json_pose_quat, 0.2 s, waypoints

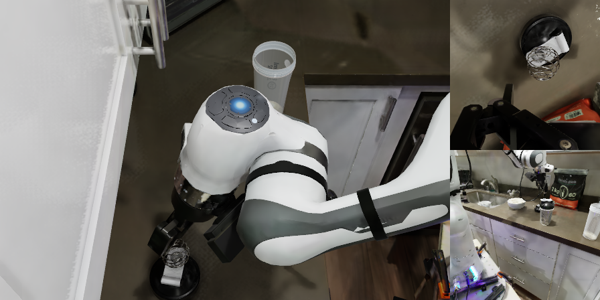R 642 94 153, 26 4 -97, 34 93 13, 88. Camera 448 437 906, 19 -56 -80, -95 -32 0
{"arm": {"position": [0.642, 0.094, 0.153], "rotation": [0.123, 0.179, 0.975, 0.042], "gripper": 0.088}}

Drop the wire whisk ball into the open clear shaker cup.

{"arm": {"position": [0.642, 0.094, 0.148], "rotation": [0.125, 0.176, 0.976, 0.041]}}
